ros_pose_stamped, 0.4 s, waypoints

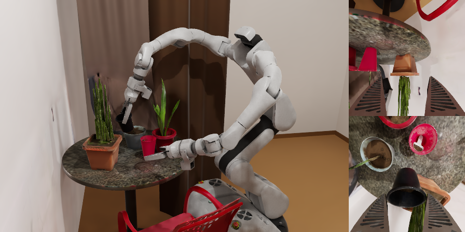R 690 -109 255, 34 -17 -93, 13 98 -14, 101. L 616 220 171, 55 -75 -36, 80 59 0, 111. Camera 1030 1619 895, -33 -88 -34, -94 35 0
right_pose: {position: {x: 0.6898, y: -0.1093, z: 0.2551}, orientation: {x: 0.050, y: 0.980, z: -0.079, w: 0.177}}
right_gripper: {position: 0.1010}
left_pose: {position: {x: 0.6159, y: 0.2201, z: 0.1712}, orientation: {x: 0.371, y: 0.737, z: -0.255, w: 0.505}}
left_gripper: {position: 0.1115}

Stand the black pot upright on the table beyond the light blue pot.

right_pose: {position: {x: 0.7578, y: -0.2201, z: 0.1565}, orientation: {x: 0.198, y: 0.937, z: -0.094, w: 0.273}}
right_gripper: {position: 0.0947}
left_pose: {position: {x: 0.6158, y: 0.2200, z: 0.1711}, orientation: {x: 0.371, y: 0.737, z: -0.255, w: 0.504}}
left_gripper: {position: 0.1125}
